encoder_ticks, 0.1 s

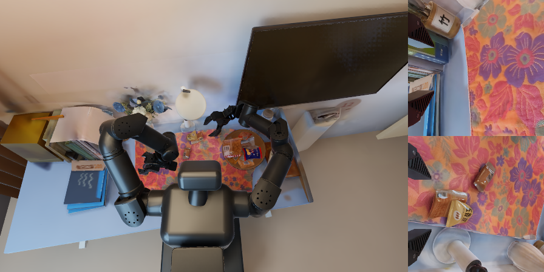R joints -88 -36 109 -71 -40 -6 58, 525 -42 99, -9 58 -81, 91 37 16, 76. L joints -141 18 -142 -142 129 77 40, 269 327 178, 31 63 -71, -95 22 -23, 67. Camera -154 -27 1282, 47 1 -88, 0 -100 -1
1042,1637,3285,1236,1589,1975,2709,76,446,2249,432,428,3521,2926,2503,67

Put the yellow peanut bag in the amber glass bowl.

1133,1724,3241,1283,1481,2045,2625,77,446,2249,432,428,3521,2926,2503,69
